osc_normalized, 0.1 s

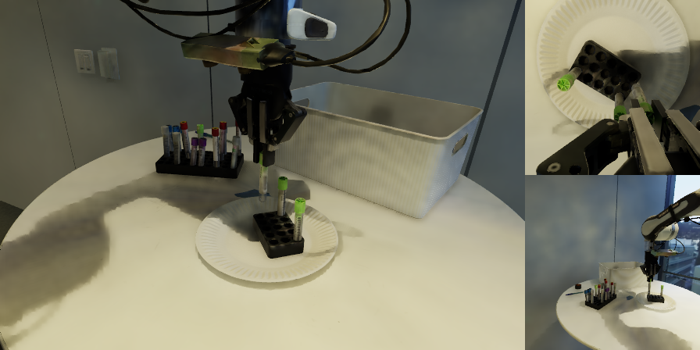R 415 -165 132, -2 -1 -100, 32 95 -2, 15. Camera -57 -355 346, 83 34 -44, 39 -92 3

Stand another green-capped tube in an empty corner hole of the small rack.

[0.000, 0.000, -0.019, 0.005, 0.003, -0.005, 1.00]
